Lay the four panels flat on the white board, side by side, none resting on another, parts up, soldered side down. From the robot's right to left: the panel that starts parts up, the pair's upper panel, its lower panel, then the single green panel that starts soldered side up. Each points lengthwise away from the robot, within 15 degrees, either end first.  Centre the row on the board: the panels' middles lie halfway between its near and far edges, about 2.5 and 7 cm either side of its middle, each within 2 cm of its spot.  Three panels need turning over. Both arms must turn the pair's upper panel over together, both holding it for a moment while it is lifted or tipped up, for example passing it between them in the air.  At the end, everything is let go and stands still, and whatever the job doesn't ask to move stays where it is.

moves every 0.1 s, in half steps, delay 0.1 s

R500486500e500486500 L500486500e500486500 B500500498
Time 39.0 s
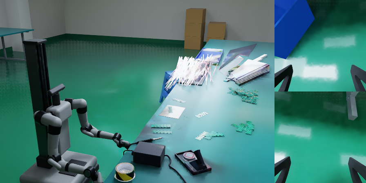C520 R460834627568565465473479406089e351782673 L505833765577564492470525408089e389782789

R501470496e502472499 L497474499e498472501
R501460496e502460499 L497462499e498462501
R499456498e500456500 L497458499e500458500
R501454497e501456502 L497458499e500456500
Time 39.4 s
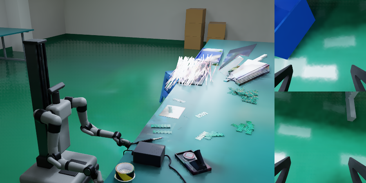C520 R460829627568565465473479406089e351778673 L505829765577564492470525408089e389778789

R501454497e503456501 L497458499e500456500
R501454497e500456500 L499458498e500456500
R499454498e500456500 L499458498e499456498
R499456498e500456500 L497458499e500456500
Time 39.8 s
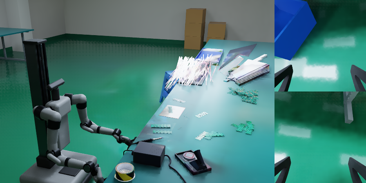C520 R460822627568565465473479406089e351771673 L505822765577564492470525408089e389771789

R499456498e502456499 L497456499e498456501
R501454497e502456499 L497456499e498458501
R501454497e502456499 L499458498e500456500
R501456497e502456499 L499456498e500456500
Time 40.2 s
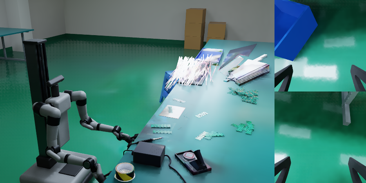C520 R460815627568565465473479406089e351764673 L505816765576564492470525408089e389764789

R501454497e502456499 L499456498e500456500
R501454497e501456502 L499456498e500456500
R499456498e501456502 L499456498e500456500
R499456498e500456500 L499456498e500456500
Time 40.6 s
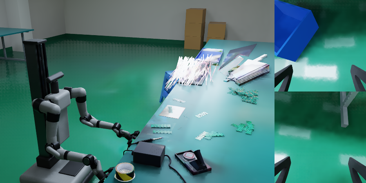C520 R460808627568565465473479406089e351757673 L505809765576564492470525408089e389757789

R501454497e500456500 L499456498e500456500
R501454497e502456499 L500456500e500456500
R501454497e500456500 L500454500e500456500
R499454498e500456500 L500456500e499456498
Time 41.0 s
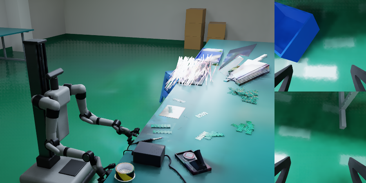C520 R460802627568565465473479406089e351750673 L505802765576564492470525408089e389750789

R499456498e500456500 L499456498e499456498
R499456496e500456500 L499456498e500456500
R501454496e502456499 L498456501e498456501
R501454497e502456499 L500456500e498456501
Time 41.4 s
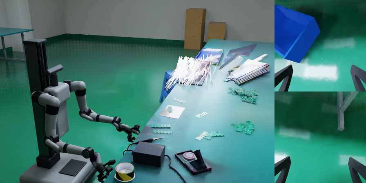C520 R460795627568565465473479406089e351743673 L505795765576564492470525408089e389743789

R499454498e500456500 L500456500e500456500
R499456498e501456502 L500456500e500456500
R501454497e503456501 L500456500e500456500
R501454497e502456499 L500456500e500456500
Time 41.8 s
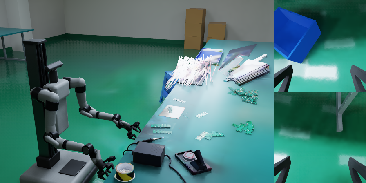C520 R460787627568565465473479406089e351736673 L505788765576564492470525408089e389736789

R501456497e502456499 L500456500e500456500
R499456498e500456500 L499456498e500456500
R499454498e500456500 L499456498e500456500
R499454498e500456500 L500454500e500456500
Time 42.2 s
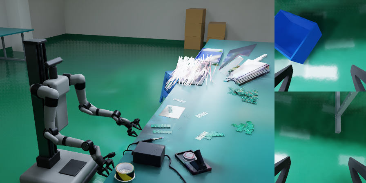C520 R460781627568565465473479406089e351729673 L505781765576564492470525408089e389729789

R501454497e502454499 L500454500e500456500
R501454497e502454499 L500456500e500456500
R501454497e503456501 L500456500e500456500
R501454497e501456502 L500456500e500456500
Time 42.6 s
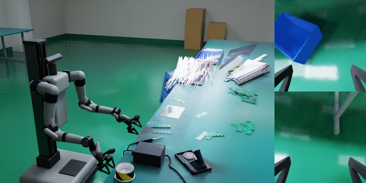C520 R461773627568565465473479406089e351722673 L505774765576564492470525408089e389722789

R499456498e500456500 L500456500e500456500
R499456498e500456500 L500456500e500456500
R499456498e500456500 L500456500e500456500
R499454498e502456499 L500456500e500456500
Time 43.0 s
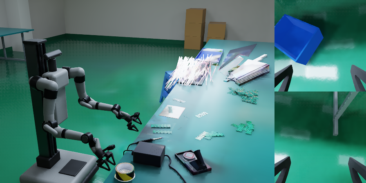C520 R461766627568565465473479406089e351715673 L505767765576564492470525408089e389715789

R501454496e502456499 L500456500e499456498
R501454496e503456501 L500456500e499456498
R501456497e502456499 L497456499e498456501
R499456498e500456500 L498456501e498456501
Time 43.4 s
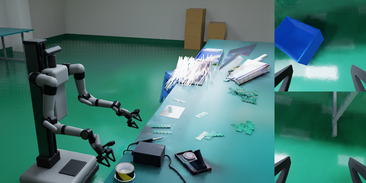C520 R461759627568565465473479406089e351708673 L505760765576564492470525408089e389708789

R499454498e500456500 L500456500e500456500
R501454497e500456500 L500456500e500456500
R501456497e502456499 L498458501e498456501
R499454498e500456500 L498458501e500456500
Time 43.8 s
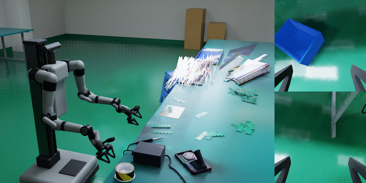C520 R461752627568565465473479406089e351701673 L505753765577564492470525408089e389701789

R501454497e500456500 L498458501e500456500
R499456498e503456501 L500458500e500456500
R501454497e501456502 L500458500e499456498
R499456498e500456500 L498456501e500456500
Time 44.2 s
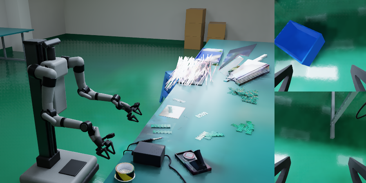C520 R461745627568565465473479406089e351694673 L505746765577564492470525408089e389694789

R499456498e500454500 L498458501e498456501
R499454498e500456500 L500458500e500456500
R501454497e502456499 L499456498e500456500
R501454497e502456499 L498458501e500456500
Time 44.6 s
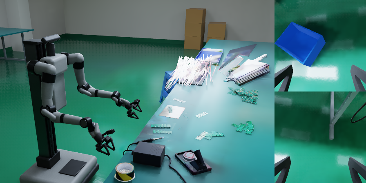C520 R461738627568565465473479406089e351687673 L505738765577564492470525408089e389687789

R501466497e502468499 L498470501e500468500
R499482498e500482500 L500484500e500482500
R499492496e501492502 L501492502e499492498
R499496498e501494502 Le499496498
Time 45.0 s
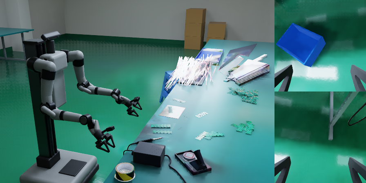C520 R461734627568565465473479406089e351683673 L505734765577564492470524408089e389683789

R501494497e503494501 Le500496500
R501496497e503494501 Le500496500
R502496499
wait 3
R499490503499492504467 L493480498504508505467
R499480503499482509467 L489462497508514510467
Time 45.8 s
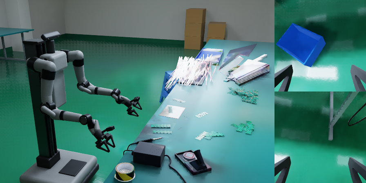C520 R461734627568565466473479406082e351682672 L505733765576565492469525408082e389683790

R496472506495472512481 L478446497513522513481
R497464509496468514500 L467440494514526517500
R496476508497478509500 L478456497509518510500
R494476508497478509500 L474460498509518510500
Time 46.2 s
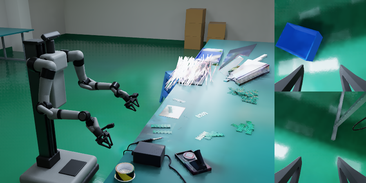C520 R460729628567570476491475404055e348679665 L500723764568572488455528416054e390679799

R492476520496470514500 L456458493512524517500
R494480513497478511500 L469466495510518511500
R495474504495480510500 L475460500512518511500
R490476516496472514500 L456456493514524517500
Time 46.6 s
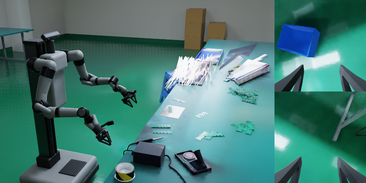C520 R458726631565574486509473404055e346674657 L493716763560579485442530424054e392673808

R492480513497478511500 L469462495509520510500
R491478505497480511500 L473460500509518510500
R489478518496472514500 L454458496512524517500
R494480513497478509500 L467464494510518511500
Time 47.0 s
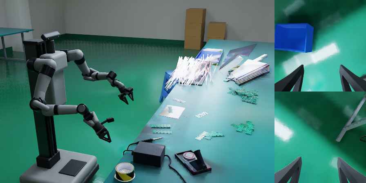C520 R457723635560580496528474408055e345667651 L484710761549586482428528436054e395665815

R494476508497478509500 L472460499511516509500
R491476518496470514500 L452460495514524517500
R494478513495478510500 L465466495510518511500
R498472507494478508500 L475456502511516509500
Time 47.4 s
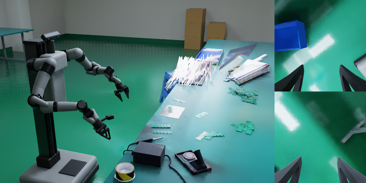C520 R454720638553585505546476414055e345660645 L476703759537591483417525450054e400653821

R492476520495470512500 L454458496514522517500e528402522
R494480513497478509500 L467464496510518511500e523414518
R494476506496480508500 L483452506510516505500
R490476520495470512500 L463452497512524511500
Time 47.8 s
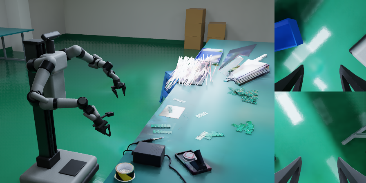C520 R453716641546588511560478423055e346653641 L468696758526596486409519463054e405639824

R492482515497478509500 L468462493508518510500
R497476509497478509500 L477454493508518506500
R489478518496470514500 L458454493513524513500e508398493
R494480513497478509500 L470460493509518510500e506412492
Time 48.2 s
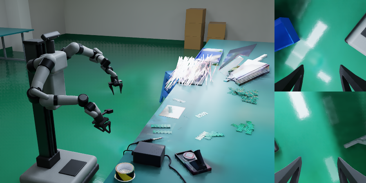C520 R451713646536592517575482437055e347647639 L458691757514599491403512478054e407625825

R494480506496482508500 L491448497508514504500
R489484510495478512500 L473460496509518508500
R490484516497476511500 L463466491508520510500
R495478512497478509500 L478464490506516506500e496440487
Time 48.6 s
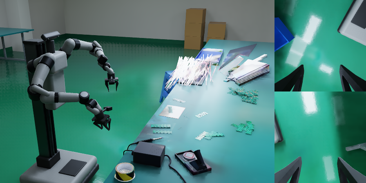C520 R449710649526594521585487450055e349642637 L451684756505600496401505491054e407611822

R492482513497478509500 L483470493504512505500e495446485
R492484513496480508500 L491472492503510503500
R494488506498486507500 L492480490501508504500
R493490504498486507500 L494492496
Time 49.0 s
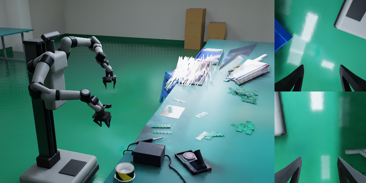C520 R448707652518596522592491462055e351639637 L447679756501600500400501498054e406603821

R494490506498486507500
R494488513498484507500 Le498480492
R495488510498484507500 L501498497e497478490
R495488510498484507500 L509492495
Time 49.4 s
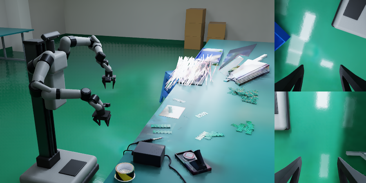C520 R446705653511597522596495472055e352637637 L445679756499600501400499499054e406601820

R496492508497492505500 L507494496
R499496503
hold
hold
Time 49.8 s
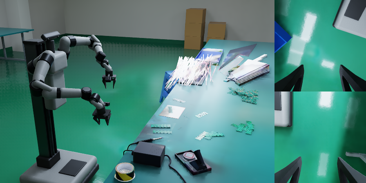C520 R446704654508597521597497476055e353636637 L446678756501600500400501500054e405600820

hold
hold
R494490513499484503500
R488480521497468505500
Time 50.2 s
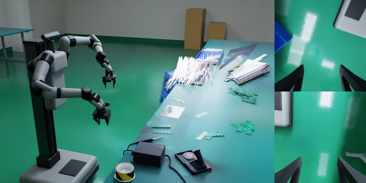C520 R445704654507597521598498478055e353636637 L446678756501600500400501500054e405599820

R489474525496462501500
R490472522494462496500
R485476526494460496500
R483478520495462497500 Le498484492
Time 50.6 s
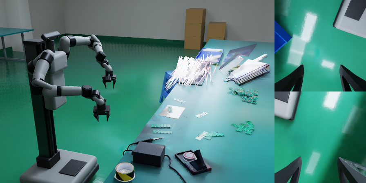C520 R443700660502598520600497505055e353633637 L446679756501600500400501500054e405599819

R485476520495462497500e501468496 Le498482492
R486476521495462497500e501466497 L504492499
R490472520494462496500 L503494497
R490472520496462495500
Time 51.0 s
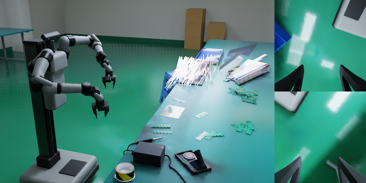C520 R440697666498598517594496533055e353629636 L446679756500600500400500499054e405598819

R486476521494462496500
R485476524494462496500
R485476524495462497500e507470502
R486476521495462497500e509468503
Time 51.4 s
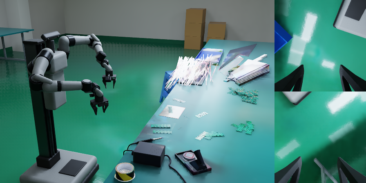C520 R437692671497599513581495558055e354626636 L446678755501600500400501500054e405597819

R490472522496462495500 Le498486494
R492474521496462495500 Le498484494
R490476522496462495500 L504494499
R490476526496462495500e513474506 L502496499
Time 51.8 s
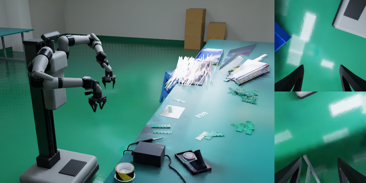C520 R434688675496599509563495578055e355622636 L446679756500600500400500500054e405596818

R490474526496460495500e515468508
R493470530496460495500
R494474527496462495500
R492478526496464495500
